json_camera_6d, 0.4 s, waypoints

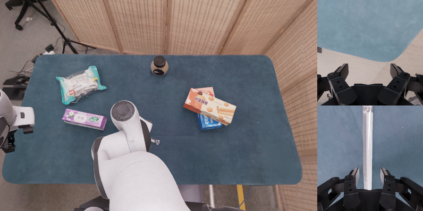R -124 125 802, -6 34 94, -37 87 -33, 42. L -569 122 651, -45 45 77, 33 88 -32, 78. Camera 838, 0 -35 -94
{"right": {"position": [-0.124, 0.125, 0.802], "rotation": [0.929, 0.364, -0.072, -0.366, 0.869, -0.334], "gripper": 0.042}, "left": {"position": [-0.569, 0.122, 0.651], "rotation": [0.827, -0.111, 0.551, 0.335, 0.885, -0.324], "gripper": 0.078}}

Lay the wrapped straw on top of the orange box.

{"right": {"position": [-0.115, 0.125, 0.808], "rotation": [0.926, 0.364, -0.095, -0.375, 0.865, -0.333], "gripper": 0.042}, "left": {"position": [-0.569, 0.122, 0.651], "rotation": [0.827, -0.111, 0.551, 0.335, 0.885, -0.324], "gripper": 0.078}}
